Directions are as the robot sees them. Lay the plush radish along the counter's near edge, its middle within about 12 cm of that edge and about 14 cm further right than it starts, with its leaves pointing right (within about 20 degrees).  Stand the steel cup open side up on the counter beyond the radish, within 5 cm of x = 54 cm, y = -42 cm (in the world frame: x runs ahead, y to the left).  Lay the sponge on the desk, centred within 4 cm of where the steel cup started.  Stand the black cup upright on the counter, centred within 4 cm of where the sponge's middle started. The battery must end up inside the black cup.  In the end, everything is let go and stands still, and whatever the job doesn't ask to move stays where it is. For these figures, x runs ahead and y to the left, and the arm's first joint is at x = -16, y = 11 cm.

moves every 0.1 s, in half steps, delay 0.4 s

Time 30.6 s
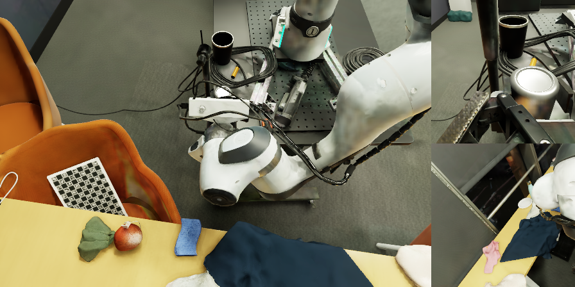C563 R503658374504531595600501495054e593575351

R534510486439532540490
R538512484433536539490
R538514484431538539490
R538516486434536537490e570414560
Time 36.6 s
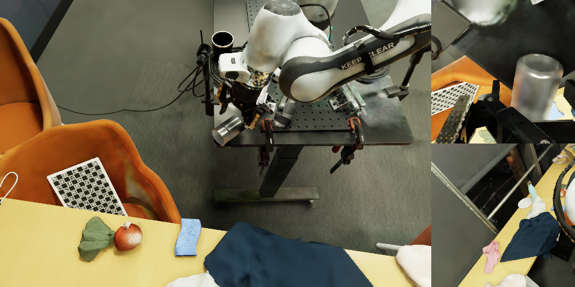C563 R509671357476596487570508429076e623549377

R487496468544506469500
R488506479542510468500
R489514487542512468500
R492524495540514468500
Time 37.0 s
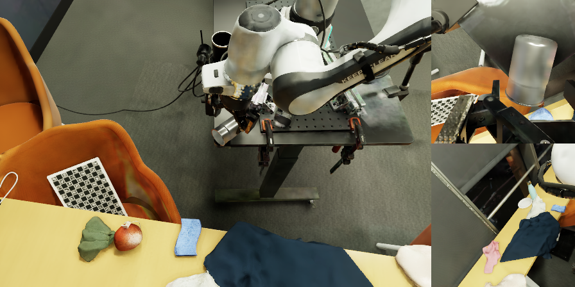C563 R507666353487599501574510434076e615544373

R498536502540514468500
R504548504536516468500
R507554507534516467500
R511556505529516471500
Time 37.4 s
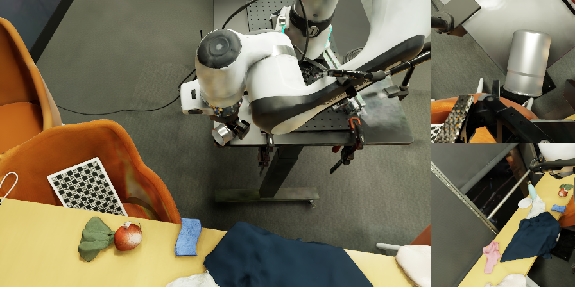C563 R504663350507597521575508435076e602545365

R513556505527516473500
R517556506525514475500
R522554504523514476500
R522550504520512480500
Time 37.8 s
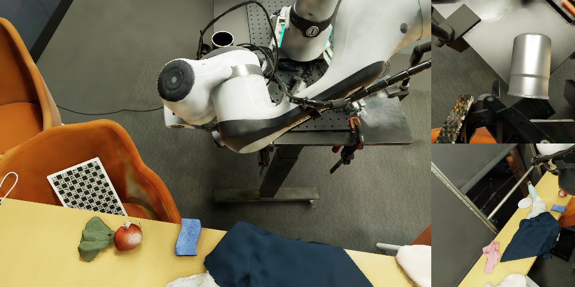C563 R503666350525591532572504431076e588549357

R524546505518510482500
R524540503518508486500
R524534503515506490500
R524530501515504492500
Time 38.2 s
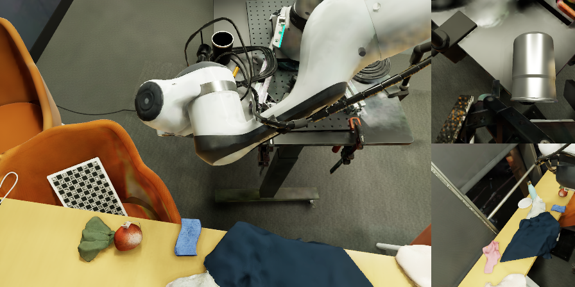C563 R503671351538586535568499427076e578553353

R524528503515504494500
R524526503515504496460
R524526503513504495460
R524526505513504495460
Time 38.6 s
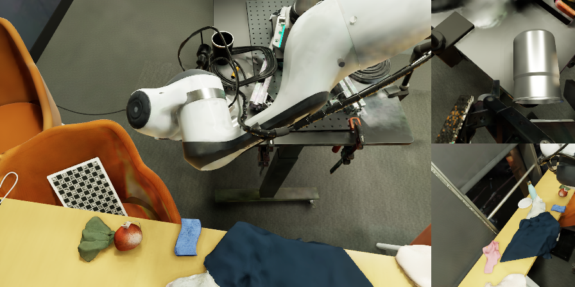C563 R502673352543583535566497425076e573556352

R520524504512502497460
R512520503508502499460
R508520503504500500460
R508520505502500500460
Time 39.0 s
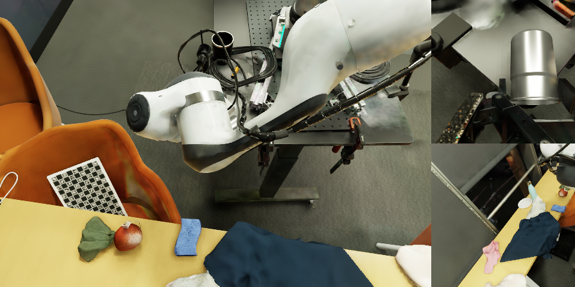C563 R503673351545582536566497425062e572557351

R508520505
R508520505
R508520505
R508520505
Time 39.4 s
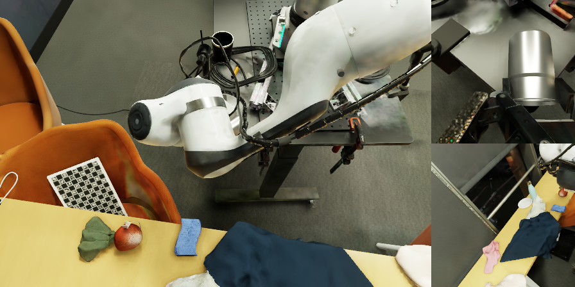C563 R505674351546580539565500424055e573558351

R508514505
R508508505
R508492505
R508476505
R508466505
R506456503
R508458499
R510462497
R513472495
R512476497
R512480497
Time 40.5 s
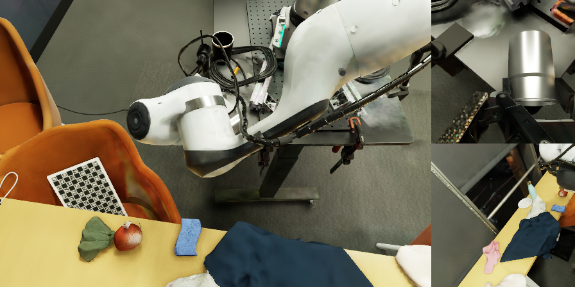C563 R504672352546579541566501425055e573558351

R512480497
R512480497
R512480497
R512482497
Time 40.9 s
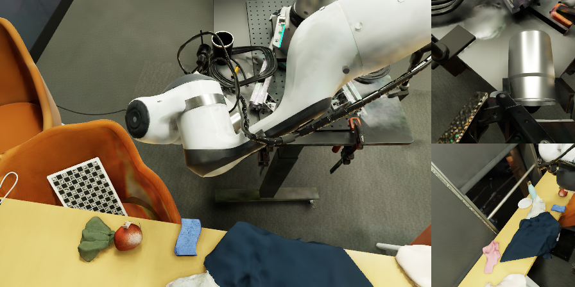C563 R504670352545579541566502425055e574558351

R512486499
R510492501
R506498503
hold
R496504502
R494504501
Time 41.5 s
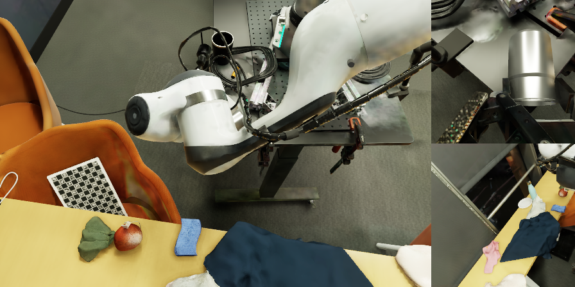C563 R505668351546579540566501425055e574556352

R494504499
R494504499
R494504499
R494504499
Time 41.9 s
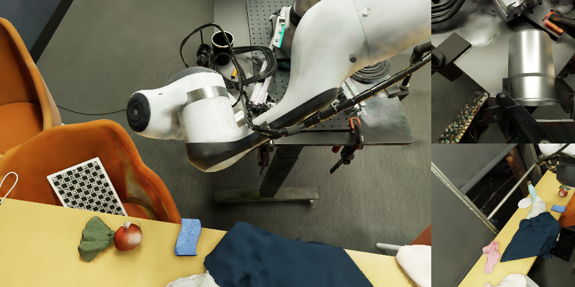C563 R506667352546579539565500424055e575555352

R494504499
R494504499
R496504500
R496504500
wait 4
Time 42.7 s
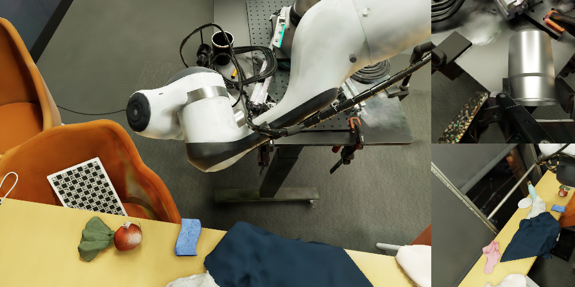C563 R506667352546580539565500424055e575555352

R496502496498500500490
R493502489496500502490
R483500472488502503490
R475498457479502504490
R465494436469504507490
R456490423461504508490
R451488412455504509490
R452488408453504509490
R450490402451504511490
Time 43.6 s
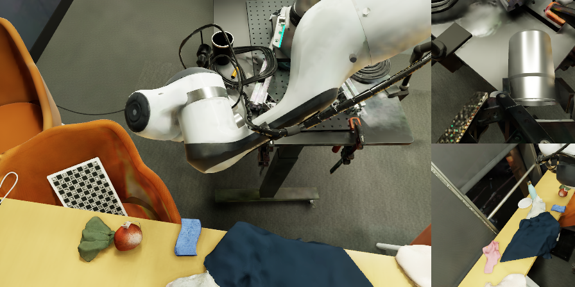C563 R504668350544581538566500425055e575555352

R447494398448502512490
R436502384444500518490
R429512374441500524490
R419524360438498529490
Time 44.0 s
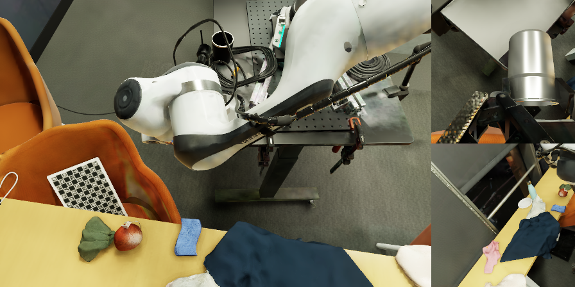C563 R496668340538589524565492425055e573553353

R412534352438496535490
R404540347439492540490
R398548348443492546490
R390556351448490551490
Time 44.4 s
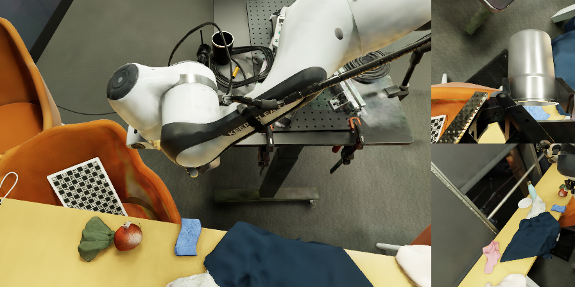C563 R484670322526597498567480429055e570553353

R387566355452490555490
R385572357457488558490
R385578359459488558490
R390580367464488556490
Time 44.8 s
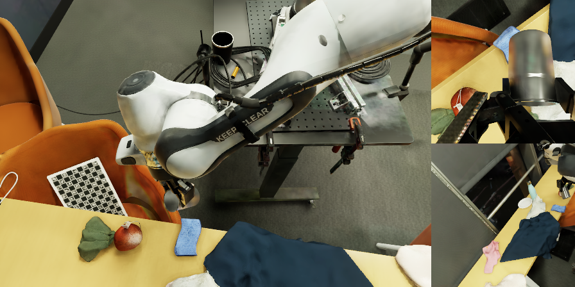C563 R471675300506595468574474437055e567557351

R395580374468486555490
R407580389474484550490
R420578401477484546490e404646530
R438576423484486536490e403624538
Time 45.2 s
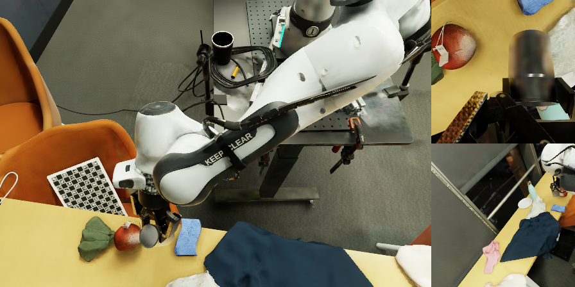C563 R457683279483583447582482446055e561571349

R452570440487488529490
R466558460490492517490
R479550474493496511490
R490544483495498508490e444548532
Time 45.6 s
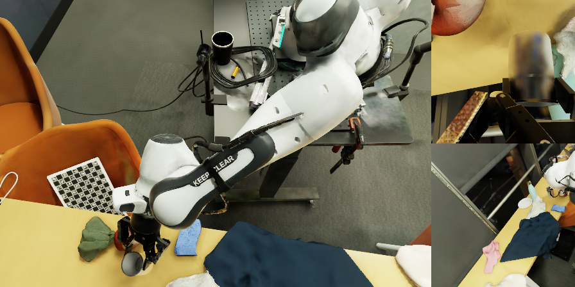C563 R445694265469570435588495453055e553591349

R496538485497498506490e451536529
R495526487497498506490
R489514489497498506490
R489508491497498506490
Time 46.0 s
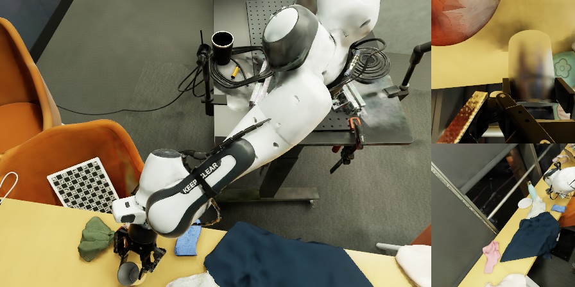C563 R441703260467566432590500456055e543602354

R493510493499496506490
R496510496499496506490e476510516
R498510498501498506490e479508512
R496506500499498506527
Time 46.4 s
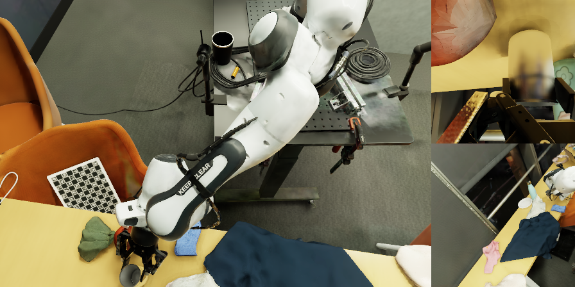C563 R441707259467565431590499456055e539606356

R494498497500498504527
R496496498500498504527
R498498498500498502520
R504502500500500500510
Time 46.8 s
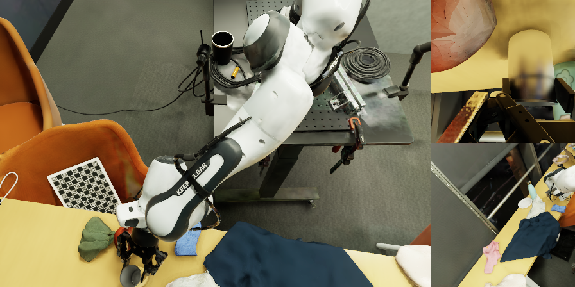C563 R441708259466564431590500456055e537607358

R504502502
R504502502
hold
hold
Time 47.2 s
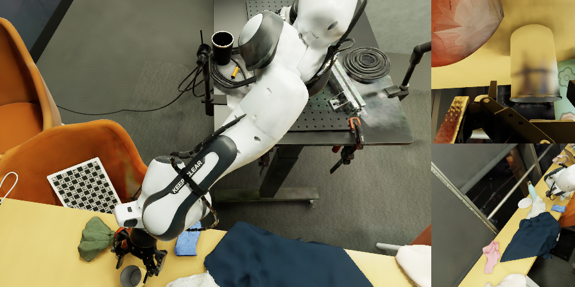C563 R440708258466563430590501457081e535608359

hold
hold
hold
R500502504
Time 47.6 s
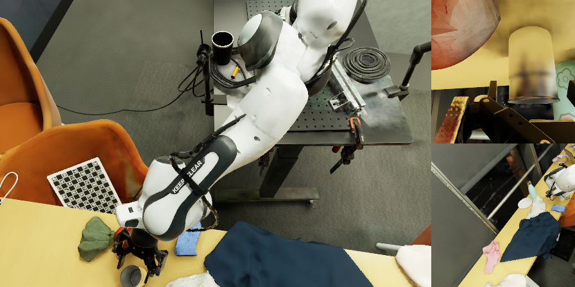C563 R440708258466563430590501457082e535608359

R500502504
hold
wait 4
R502498500
R502496502
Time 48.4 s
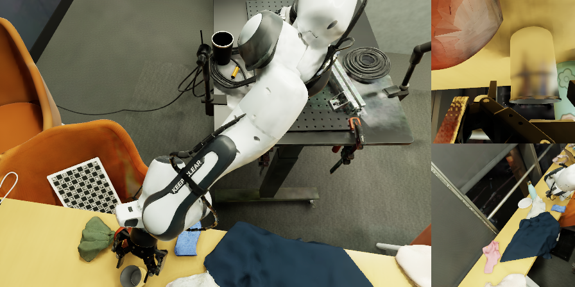C563 R440708259466563431590501457082e535608359

R503490508
R505484511
R512474515
R518466518e509418477
R523452527e513392473
R525438533
R535434546504492504500
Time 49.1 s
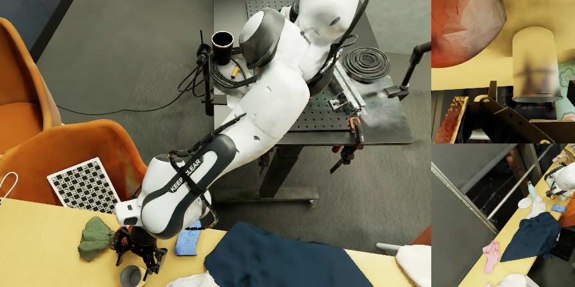C563 R440707260465564431590502456082e536605357

R550438558513484507500
R577458571526472505500
R598476579536464498500
R611496589546466485500
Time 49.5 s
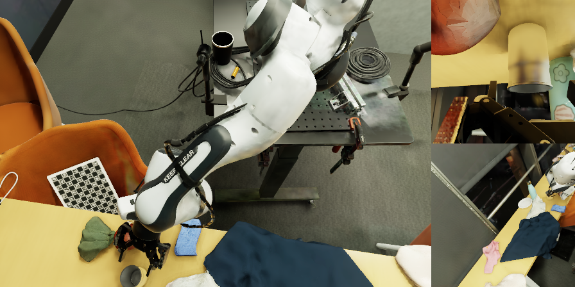C563 R443702263466565432590502457082e538594354

R614510595549476473500
R604518594548494469500
R595522591545508471500
R576520581539516476500
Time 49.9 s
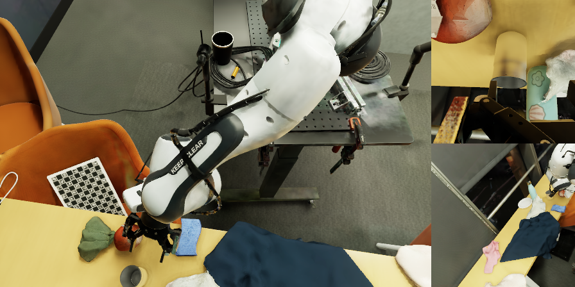C563 R453698271474574438595510471082e544579351

R559518569534522484500
R534510554525522489500
R514500542519520494500
R493492529512516499500
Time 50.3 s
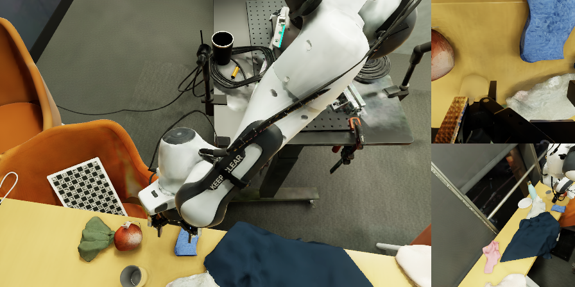C563 R471703283489590458598503480082e551569350

R480486520506512501500
R473484511502510502500
R467482506500508502500
R468482502500508502500
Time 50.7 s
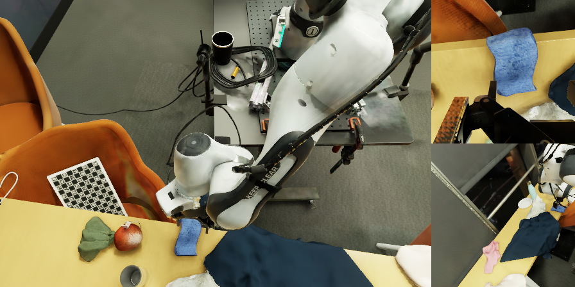C563 R482707290493596472597500474082e557567349

R468482500500508502500
R470482501500506502500
R474486499
R484492498
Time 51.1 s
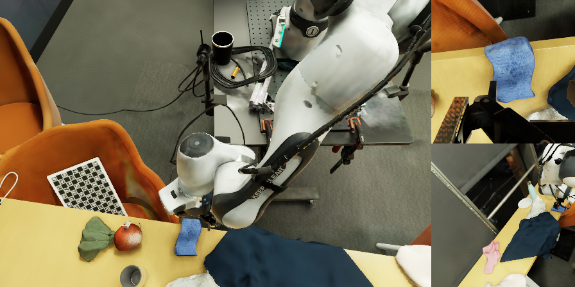C563 R483707292493596474596500472082e559567349

R494498497
R500502496
R503502494
R500502496
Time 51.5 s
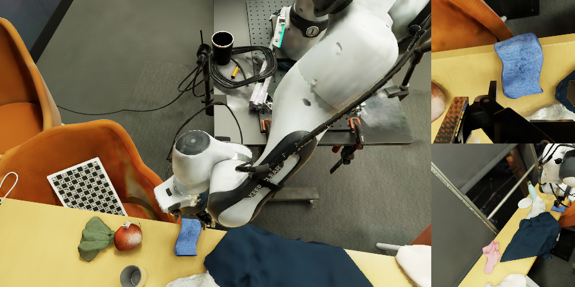C563 R479705292491596474595501470082e559567349

R498502498
R496502500
R496502500
R496504500
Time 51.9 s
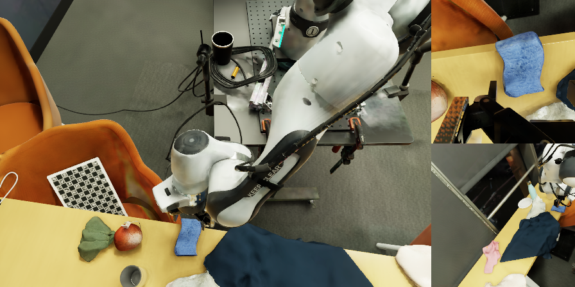C563 R479705292491596474595501469082e559567349

R496504500
R496504500
R498504498
R498504498
R498504500
R498504500
R498504500
R498504500
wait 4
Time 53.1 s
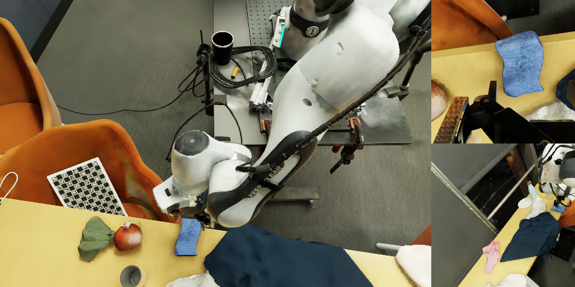C563 R479705292491596474595501470082e559567349

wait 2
R500504500
R500512498
R498532496502502498500
R499550494
R495568489
R494582483
R492578479
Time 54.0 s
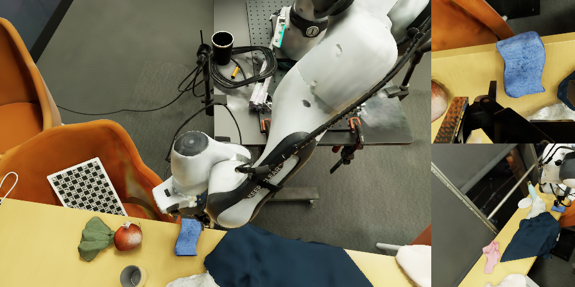C563 R478706292491596474595501470082e559568349

R492572477
R492554479
R494540481
R494526483
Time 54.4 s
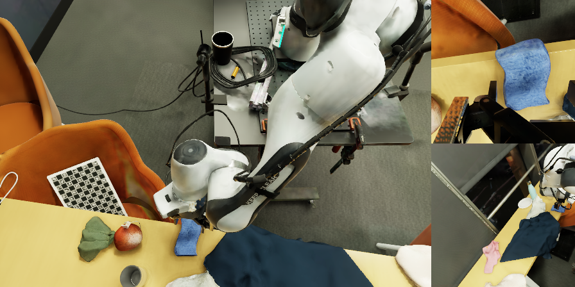C563 R478712292492597475595500470082e558574348

R496514485
R497508488
R499504492
R499502494
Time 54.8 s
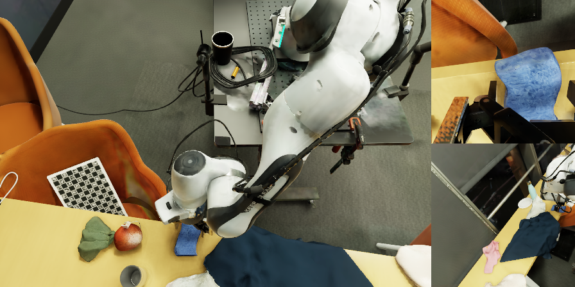C563 R478722290492597476595500470082e556583348

R498500496
R500500496498502502460
R500500496498502502460
R500500498498502502460
